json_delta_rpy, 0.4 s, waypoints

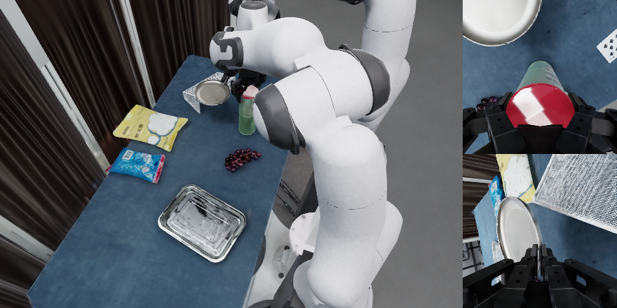R 510 -327 145, 23 73 -65, -19 -62 -76, 3. L 387 -240 185, -1 2 -100, -55 -83 -1, 64. Camera 170 524 965, 20 -53 -82, -94 -35 0

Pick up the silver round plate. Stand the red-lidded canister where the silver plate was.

{"right": {"position": {"x": -0.1, "y": -0.1, "z": 0.3}, "grip": 0.00}, "left": {"position": {"x": 4.6, "y": -8.7, "z": -7.4}, "rotation": {"roll": -1.3, "pitch": -0.5, "yaw": 0.3}, "grip": 0.35}}
